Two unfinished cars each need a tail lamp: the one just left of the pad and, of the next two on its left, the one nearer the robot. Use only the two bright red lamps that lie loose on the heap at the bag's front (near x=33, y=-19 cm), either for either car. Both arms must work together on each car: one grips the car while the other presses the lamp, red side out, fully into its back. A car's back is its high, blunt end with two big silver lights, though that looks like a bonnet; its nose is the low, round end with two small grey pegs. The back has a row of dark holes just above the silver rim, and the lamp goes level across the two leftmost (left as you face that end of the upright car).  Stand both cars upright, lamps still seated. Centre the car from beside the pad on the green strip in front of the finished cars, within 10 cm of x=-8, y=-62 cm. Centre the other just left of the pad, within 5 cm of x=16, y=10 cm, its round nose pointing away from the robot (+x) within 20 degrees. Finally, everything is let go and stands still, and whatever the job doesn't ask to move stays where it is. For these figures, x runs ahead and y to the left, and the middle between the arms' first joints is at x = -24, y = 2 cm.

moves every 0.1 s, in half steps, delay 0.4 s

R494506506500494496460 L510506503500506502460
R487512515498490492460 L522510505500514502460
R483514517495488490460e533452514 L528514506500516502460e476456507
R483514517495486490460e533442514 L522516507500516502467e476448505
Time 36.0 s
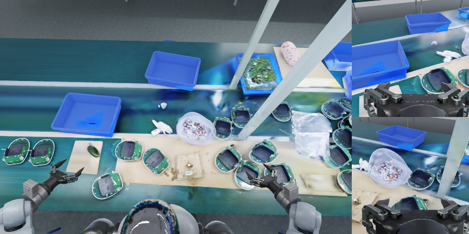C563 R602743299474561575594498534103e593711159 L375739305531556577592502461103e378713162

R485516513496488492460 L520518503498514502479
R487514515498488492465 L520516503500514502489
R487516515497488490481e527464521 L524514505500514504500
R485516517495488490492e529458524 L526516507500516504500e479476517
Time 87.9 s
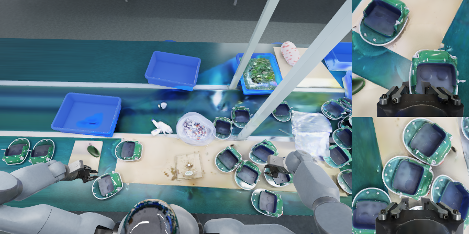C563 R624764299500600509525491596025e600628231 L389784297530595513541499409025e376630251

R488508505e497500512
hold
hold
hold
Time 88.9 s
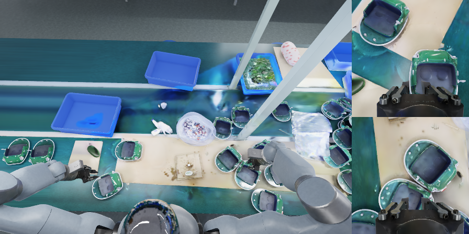C563 R607771306498600504517496598025e596628247 L389784297530595513541499409025e376630251

R435502666500486468500e412530637
R375532667501484476500e402554646
R322566646497482484500e398576640
R286592610496482494500e399592626
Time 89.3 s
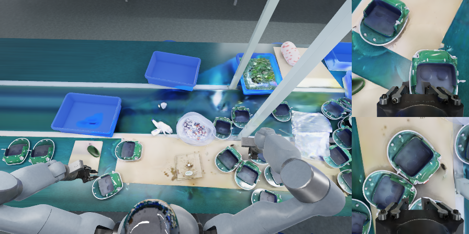C563 R611767320514599503515495599025e589627257 L389784297530595513541499409025e376630251

R272604571494486502500e408598601
R287598532494490506500e420592577
R324580508494494508500e437576554
R394550498496496506500e462548530
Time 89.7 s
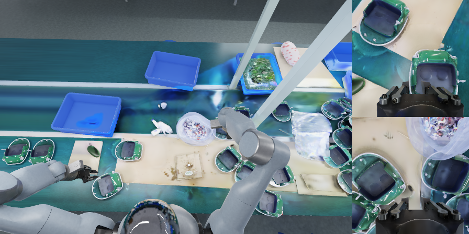C563 R582774354532595505502494600025e567638288 L389784297530595513541499409025e376630251

R460518502e487520511
R496502506
R502498506
R502498504
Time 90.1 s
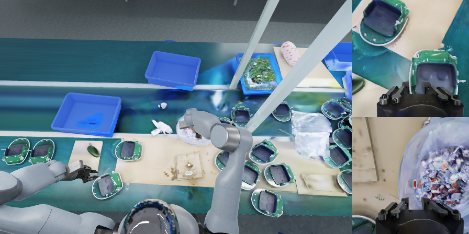C563 R543793359528596503495498600025e552654303 L389784297530595513541499409025e376630251

R502498504
R502498504
hold
hold
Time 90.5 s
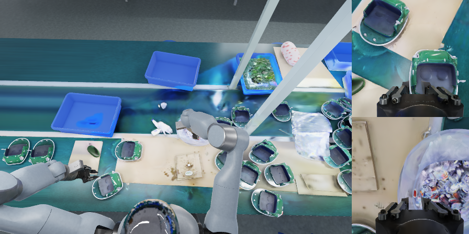C563 R540794359527596503495499600025e551657304 L389784297530595513541499409025e376630251

hold
R502508500500500500490 L504510502502500500516
R504518500498500500490 L508522502504502502516
R504524500498498500493 L512528499502502502512
R506522502 L514528499502500500500
R506518502e516520505 L510524501
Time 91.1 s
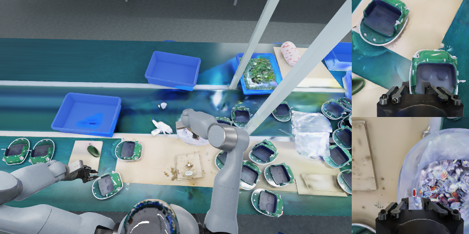C563 R540794360527596503495498600025e551657304 L389784297530595513541499409025e376630251

R504514500e518516503 L508518500
R500514498 L506516502
R500514500 L504516502
R504514502 L504516502
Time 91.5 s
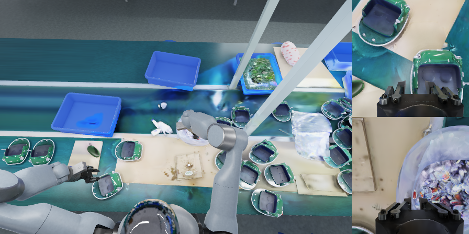C563 R541798360527596503494499600017e551660305 L391789298529594516541502409041e373634253

R504512500 L504516504
R504512500 L504514504
R504510500 L504512502
R504510500 L502512502
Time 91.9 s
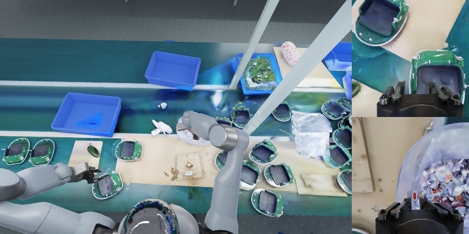C563 R542800360527596502494499600017e553662306 L392792298530594516541502409041e371637255

R504508502e512512501 L502512502
R504508500e514512501 L502510502
R500508498 L502508502
R500508500 L502510502
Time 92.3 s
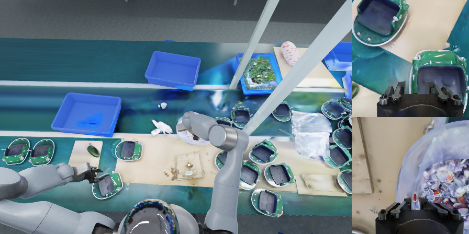C563 R542802360527596502494499600017e554664306 L393795298530594516541502409041e370639256

R502508500 L502510502
R502508500 L502510500
R502508500 L502508502
R502508500 L502508502
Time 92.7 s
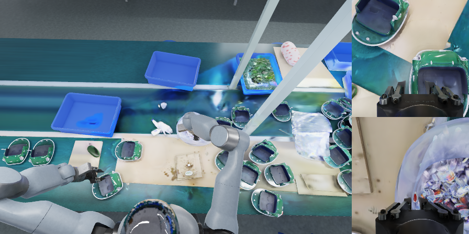C563 R543804360527596502494499600017e555666306 L394797299530594516541502409041e369641257

R502508500 L502508502
R502508500 L502510500
R502508498 L502508502
R502506496 L500504502
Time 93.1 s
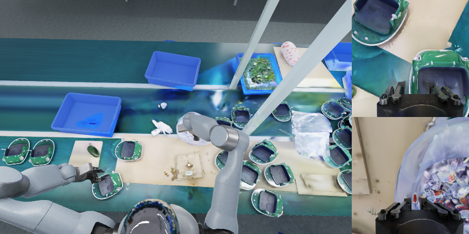C563 R543805360527596503494499600017e555667307 L394798299530594515541502409041e368642257

R500504496 L500502500
R500504496
R500504496
R500504496
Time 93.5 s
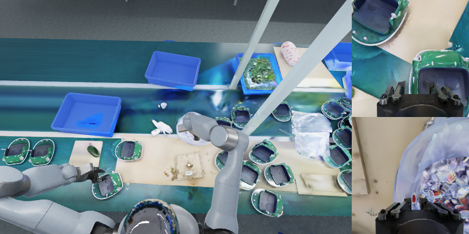C563 R543806361527596503494499600016e555668307 L395800299530594515541502409041e367644258

R500504496
R500504496
R500502496
R500502496
R500502498
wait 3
R500502498500500500484 L500500500502500500460
R500500498500500500484 L500500500502500500460
R500500496500500500491 L500500500500500500469
R500500496500500500491 L500498502500500500487
R498492496500500500491 L500492502500500500487
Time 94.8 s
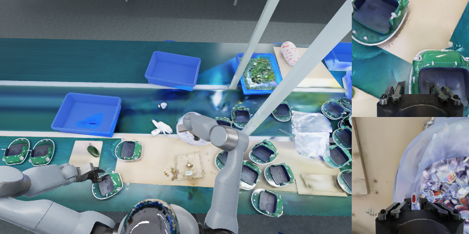C563 R543806361527596503494498600013e555668307 L394800299529594516541503409036e367644258

R496484496 L498484502500500500487
R494474498 L498476502
R492466504 L500470500
R492462508 L502468500
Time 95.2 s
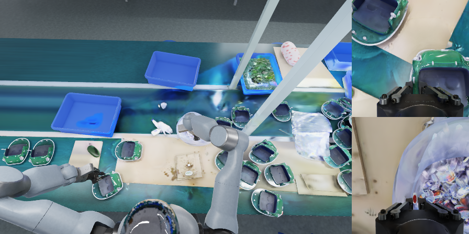C563 R543806361527596503494498600011e555668307 L395800299529594516541502409014e367644258

R491462511 L502470500
R488462509 L502470500
R492470508 L500480500
R493470510 L500480502
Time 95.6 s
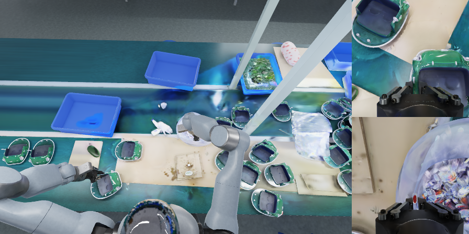C563 R543804359527596502494500600011e555665306 L394796299529594516541502409014e369640257

R494466508 L502474500
R495460510 L502468502
R493460510 L500470500
R495462510 L500470500
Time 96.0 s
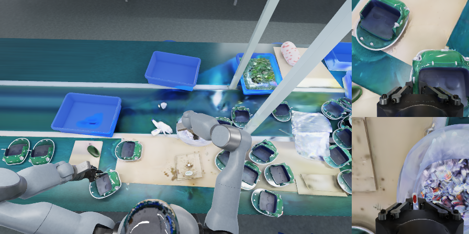C563 R541798359527596502494500600011e555661305 L394791299529594516541503409014e372636255

R495462510 L500470500
R494464508 L502472500
R494462508 L500472500
R496462508 L500470500
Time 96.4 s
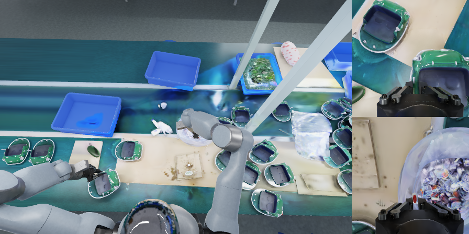C563 R541792359527596502494500600011e555657303 L394784299529594515541502409014e376631252

R499460510 L500470502
R499460510 L500470502
R499460510 L500470502
R498460508 L500470500
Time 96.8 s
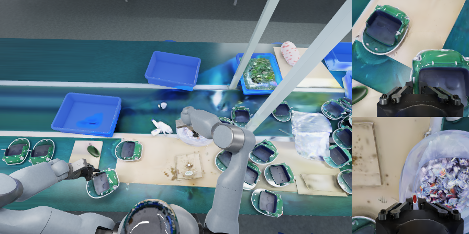C563 R540787359527596502494500600011e555653302 L394779299529594515541502409014e379627249

R498464508 L500472500
R497476510 L500484500
R496486508 L500494502
R498490508
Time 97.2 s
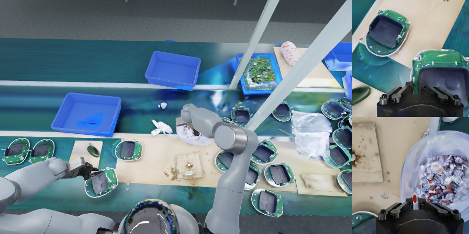C563 R540781359527596502494500600011e555650300 L394773299529594515541502409014e382623246

R498490508
R497490510
R497490510
R498494508
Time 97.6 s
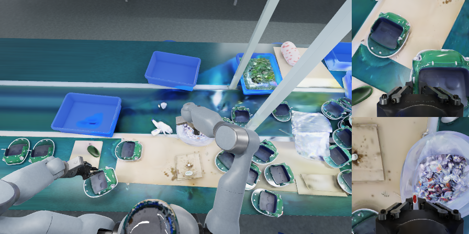C563 R540778359527596502494500600011e555648299 L394770299529594516541502409014e384621244

R500496506
R500498504
hold
hold
hold
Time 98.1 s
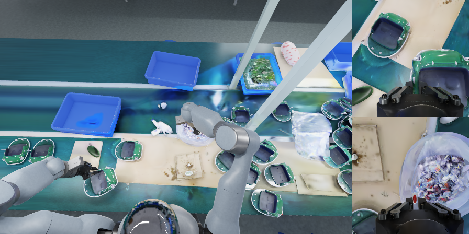C563 R540777359527596503494499600011e555648299 L394770299529594516541503409014e384621244

hold
R504500502500498500491e506500498
R512500505502492504491e524500493
R522504507504482508491e547498485
R530506504507472512491e571498476
R524508501509464516491e588502467
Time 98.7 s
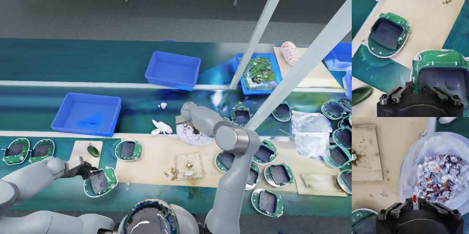C563 R540777360527596503494499600011e555648299 L394770299529594516541503409014e384621244

R514506495513458521491e602506456
R495502484513452525491e611512444
R476496469516448529491e614520433
R452486459518446533491e614526423
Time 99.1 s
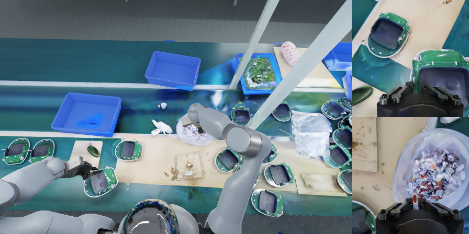C563 R545777363520597512478492597011e567648295 L394770299529594516541503409014e384621244

R437476439518446535491e607534416
R424462428520444535491e599540410
R419452416520446535491e589544407
R417446411520448533491e575548410
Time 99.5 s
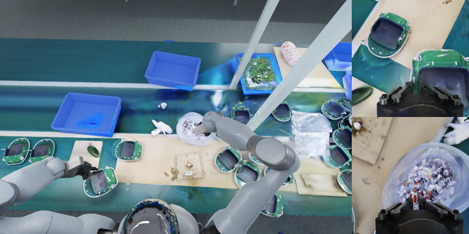C563 R544776362495596528448473581011e589651283 L394770299529594516541503409014e384621244

R423446408520454529491e561550416
R433450412517460523491e550546425
R445456421513466519491e536540436
R460466438511476513491e525530453
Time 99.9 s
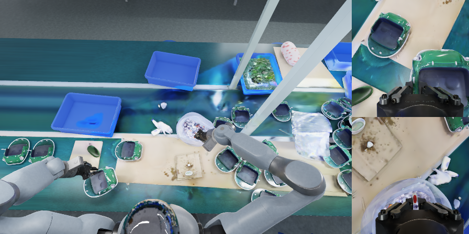C563 R530768349460585533431448550011e609659265 L394770299529594516541503409014e384621244

R478480461506486508491e514518471
R487492481502494504491e505506490
R496498494
R498502496
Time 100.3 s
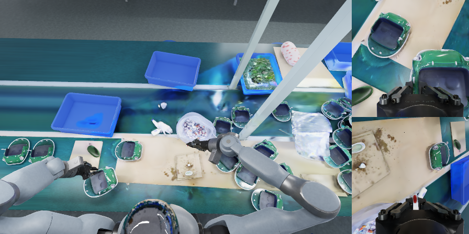C563 R519758334439574530430433524011e619667251 L394770299529594516541503409014e384621244

R498502494
R498502494
R500502496
hold
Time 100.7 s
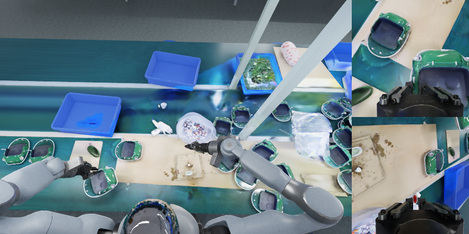C563 R517756331436571529431430520011e620669247 L394770299529594516541503409014e384621244

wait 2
L500500506e502500508
L500496528500502500490e514498527
L503490560498504500490e525500557
L517488593498508500490e539504584
L547492620498512496490e550514605
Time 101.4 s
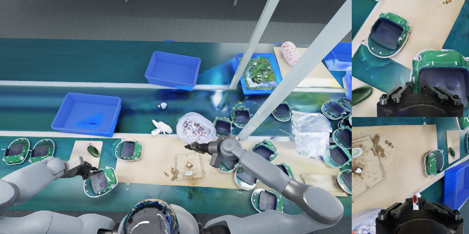C563 R516756330436571529431430520011e620669247 L394770300529594516541503409014e385621245

L588500635497518490490e557530623
L634510641499522482490e563546631
L682522632497524474490e568564632
L727530611494526466490e569582630
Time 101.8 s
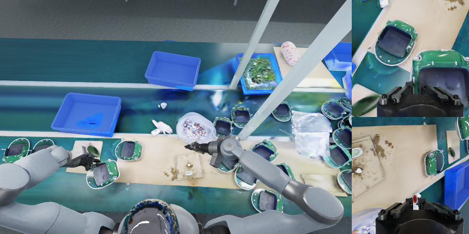C563 R516756330436571529431430520011e620669247 L398768313532594513538500408014e391622257

L755532586494526458490e569596618
L760526556491524454490e566602602
L740518529491520454490e559600583
L709506512492516458490e548590561
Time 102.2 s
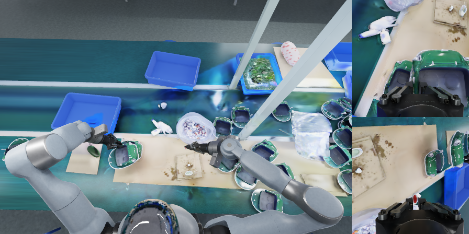C563 R516756330436571529431430520011e620669247 L430770339548588505524492403014e404632282

L656498501492510468490e534570542
L592496501495506480490e521542523
L534496502500502492490e507518510
L506500504
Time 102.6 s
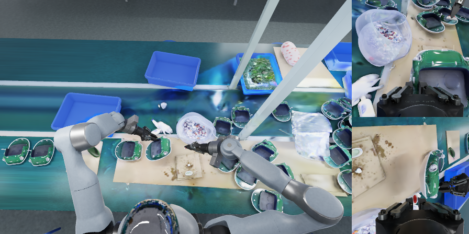C563 R516756330436571529431430520011e620669247 L481773348573568490504482402014e416650301

hold
hold
hold
hold
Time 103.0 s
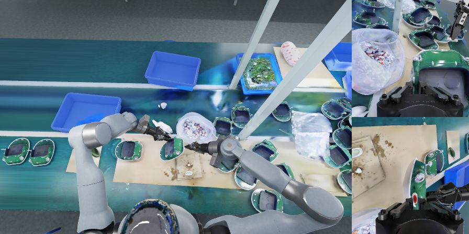C563 R516756330436571529431430520011e620669247 L497773348580559485498478402014e421658306

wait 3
R494508496496502498508
R490516495494504496500
R490512495
R490510495
R490510497
R490512497
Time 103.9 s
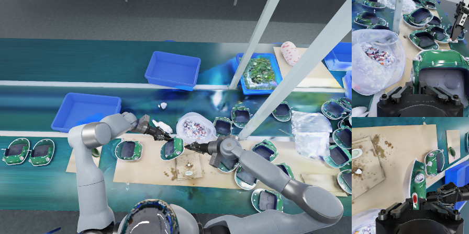C563 R516757331437572528431431522011e620669248 L497773348580558486498479402014e420658306

R490510497
R492506496
R492506498
R490508499
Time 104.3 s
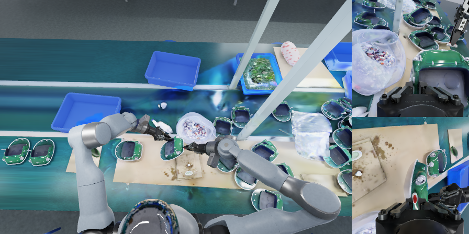C563 R515759330438573528430432523011e619668251 L497773348580558486498479402014e420658306

R490508499
R492508498
R494506498
R496504498
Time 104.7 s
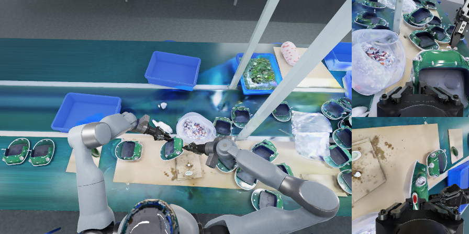C563 R513760330438573528430432523011e618667252 L497773348580559486498479402014e420658306

hold
hold
hold
hold
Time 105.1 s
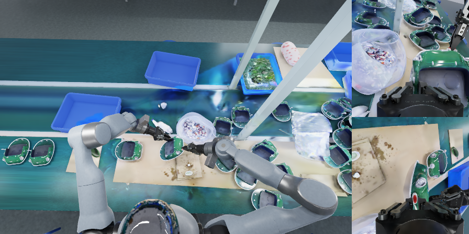C563 R512761330438573528430432523011e618667253 L497773348580559486499479402014e420658306

hold
R500500498500498500514
R500498498500498500510
R502496500500500500506
R504496500
R512488499
R518482499 L496502502
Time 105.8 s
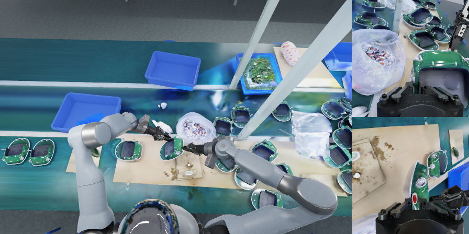C563 R512761330438573527430432523017e618667253 L497773348580558486498479402014e420658306

R532466498 L496502502
R544454500 L496502502
R530466504
R510486505
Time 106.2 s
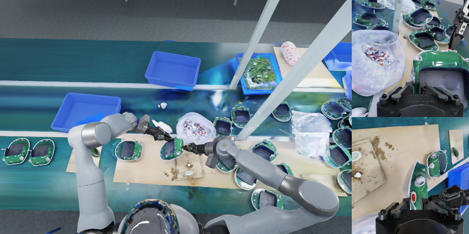C563 R514760330438573527430432523020e618668251 L498773348580558486498479402014e420658306

hold
hold
L500502496500502500490e500502500
L503504486500508502490e500504502
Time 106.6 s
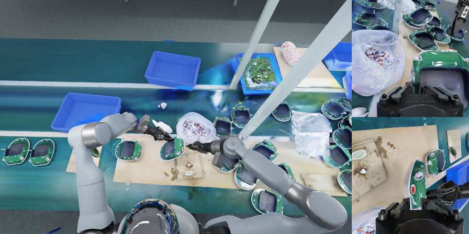C563 R520754330438573528430432523020e621670244 L498773348580558486498479402014e420658306

L506508472502516502490e500504502
L512510457504522502490e502506502
L511516445506528504490e504506502
L512518437506534506490e504506504
L510520431508540508490e504508504
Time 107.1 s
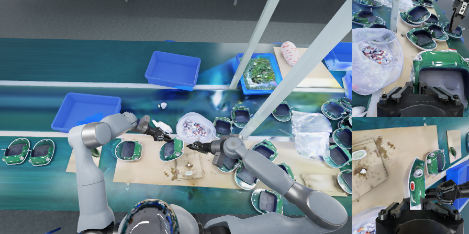C563 R520753330438573528430432523020e621670244 L497774346579559483494479402014e420658306

L504522430510544507490e506510504
L500522432510546505490e506510506
L494524434512550505490e506512506
L489524441514552507490e506512506
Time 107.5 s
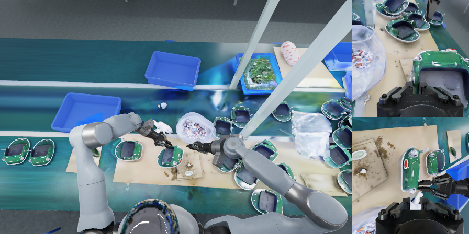C563 R520753330438573528430432523020e621670244 L498778335570564469474484405014e421660307

L485522453516550507490e506510504
L484524461518552505490e506510504
L482524471518552505490e506512506
L483522483518550505490e506512506
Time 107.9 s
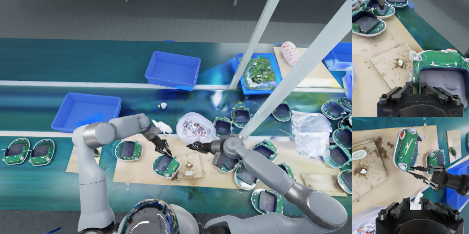C563 R520753330438573528430432523020e621670244 L496784321552571454443489419014e422662308

L482520495520546505490e506510504
L484516505520544505490e504510504
L489514511520542503490e504510504
L495512516518538503490e506510504
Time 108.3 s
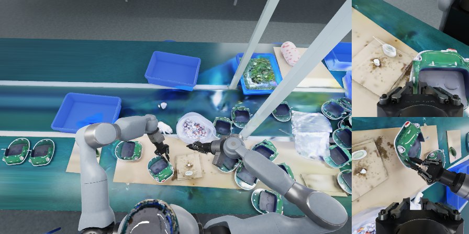C563 R520753330438573528430432523020e621670244 L490789314529581449417495445014e423664309

L495508520516532503490e506508504
L499506520514526503490e504506502
L499504520512520501490e502506502
L503502514510516501490e502504502
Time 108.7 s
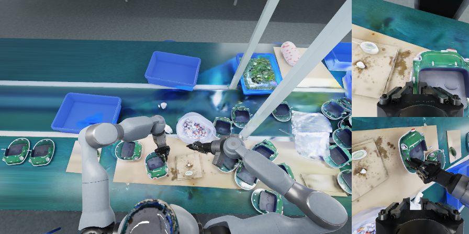C563 R520753330438573528430432523020e621670244 L485793316510589456404498473014e424666309

L502500508506510500490e502502500
L504500500e500500500
hold
hold
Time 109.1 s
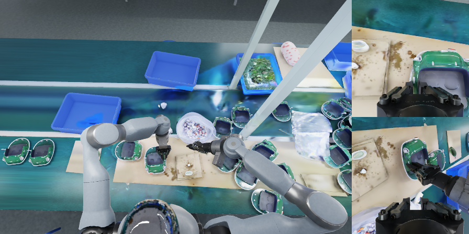C563 R520753330438573528430432523020e621670244 L484794321501593464400497490014e425668310

hold
hold
L502504498
L502508498
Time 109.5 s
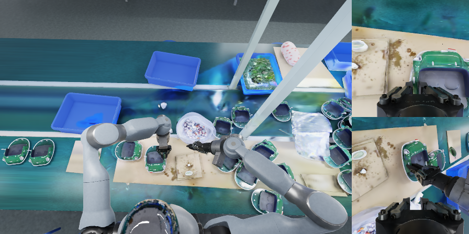C563 R520753330438573528430432523020e621670244 L484795322500594466400498493014e425668310

L502510498e476536505
L500510500e468546506
L502510500
L502510502
L500510502e482534503
L502510502e476542503
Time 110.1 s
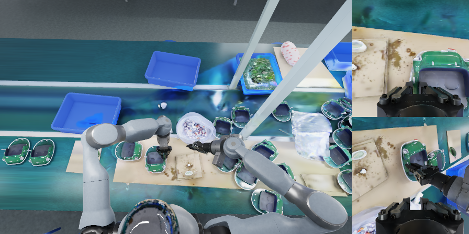C563 R520753330438573528430432523020e621670244 L484796321500594466400497494014e423671311

L504508498
L502506500
L500508502
L500510502e488530501
